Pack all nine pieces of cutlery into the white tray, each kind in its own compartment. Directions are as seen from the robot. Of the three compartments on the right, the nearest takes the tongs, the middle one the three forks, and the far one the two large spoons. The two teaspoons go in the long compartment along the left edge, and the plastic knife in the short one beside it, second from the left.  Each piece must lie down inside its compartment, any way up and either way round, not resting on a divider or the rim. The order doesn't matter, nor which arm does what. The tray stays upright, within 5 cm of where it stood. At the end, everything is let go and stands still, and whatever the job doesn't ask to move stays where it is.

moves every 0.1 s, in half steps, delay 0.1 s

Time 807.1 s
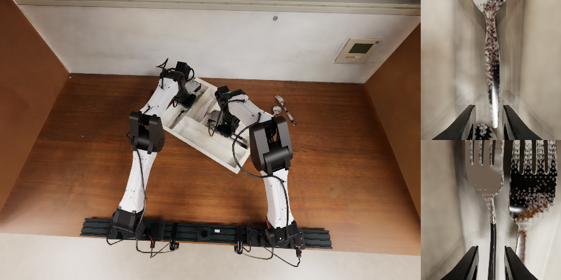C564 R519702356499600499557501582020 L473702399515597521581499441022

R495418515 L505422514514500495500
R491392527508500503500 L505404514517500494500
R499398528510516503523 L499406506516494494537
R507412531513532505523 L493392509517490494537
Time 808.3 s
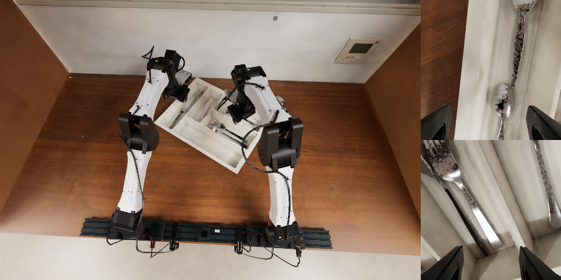C564 R531682362497600500588502547043 L464687399513596523588500452059

R566486535507556505500 L434450505506482501500
R566484535507558505500 L434448505506482501500
R566484535508558503500 L432448499504482502500
R568484535508558503500 L432448501506482501500
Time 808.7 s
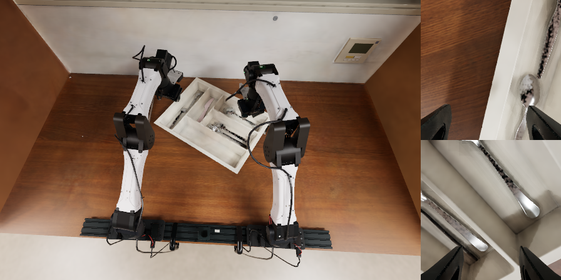C564 R541682366497600502598503522043 L455687399510597521591500459059

R568484535508558503500 L432446505508482501500
R570484535508558503500 L434446501508482501500
R572486535506558501500 L434450499506482503500
R572486533506558501500 L433450497506484503500
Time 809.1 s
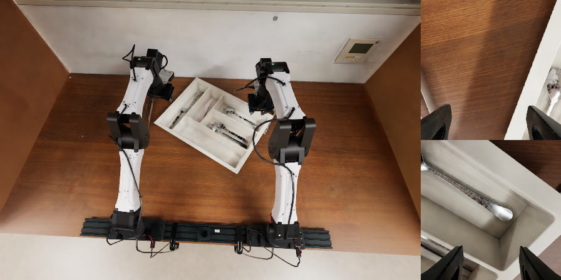C564 R549682371497600505600503495043 L447687399508598521594500467059

R572486535510558501500 L433454497504484504500
R574486533510558501500 L431454497504482502500
R576484532512558501500 L432454503508482501500
R576488534514558499500 L432462507510482501500
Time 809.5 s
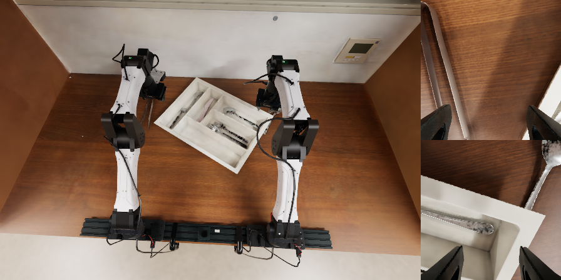C564 R558682375498600508595505468043 L438685397506598519596499474059

R557488522510542499500 L450468503508488503500
R552492519510538497500 L456468499506488503500
R550492519510536497500 L460462500506488503500
R554494521510538497500 L458462502508488501500
